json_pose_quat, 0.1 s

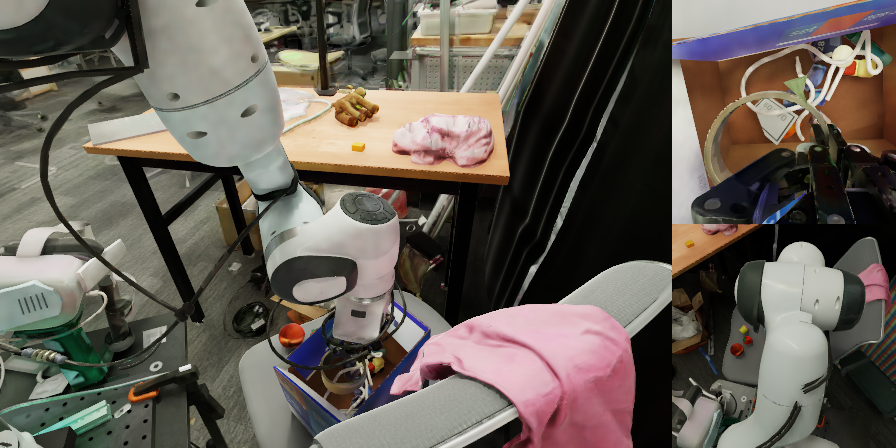R 496 129 -176, -2 12 -99, 95 30 1, 6. Camera 370 -303 424, 19 80 -57, 96 -28 -7
{"arm": {"position": [0.496, 0.129, -0.176], "rotation": [0.045, -0.591, -0.804, -0.042], "gripper": 0.006}}

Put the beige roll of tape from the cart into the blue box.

{"arm": {"position": [0.504, 0.136, -0.235], "rotation": [0.053, -0.608, -0.790, -0.057], "gripper": 0.000}}
